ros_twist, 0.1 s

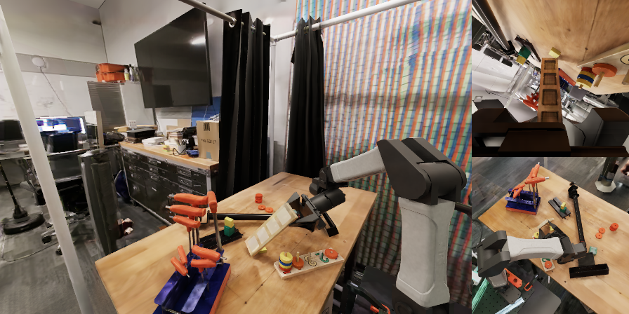R 320 -9 159, 50 79 -36, -82 30 -48, 51. Camera 62 454 470, 69 -68 -24, -71 -71 -2

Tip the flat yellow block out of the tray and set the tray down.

twist: {linear: {x: -0.007, y: -0.015, z: -0.018}, angular: {x: 0.21, y: -0.04, z: -0.06}}
gripper: {position: 0.044}
